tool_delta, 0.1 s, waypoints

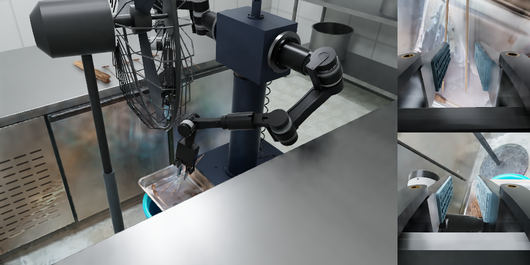R -124 781 1276, 5 61 -79, -66 61 43, 28. L -79 1132 1289, -17 98 11, 85 20 -49, 29. Camera 1522, 0 56 83, 100 0 0

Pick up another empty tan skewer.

R500499500498500500502 L500500502499500502501
